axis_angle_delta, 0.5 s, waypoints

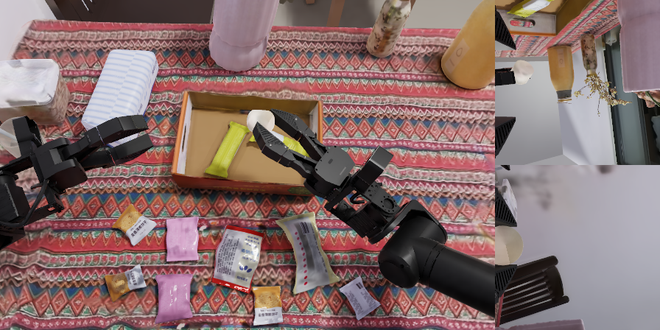R 547 -40 204, 63 77 13, 77 -59 -23, 41. L 508 171 238, 45 -89 -4, -8 -9 99, 70. Camera 151 5 877, 42 -1 -91, 0 -100 1

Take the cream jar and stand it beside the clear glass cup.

right position: -1.4 1.5 2.4; rotation: 0.26 -0.61 0.74 17.2; gripper: 0.0
left position: -0.2 -6.6 -0.9; rotation: -0.87 0.28 -0.41 15.8; gripper: 7.0
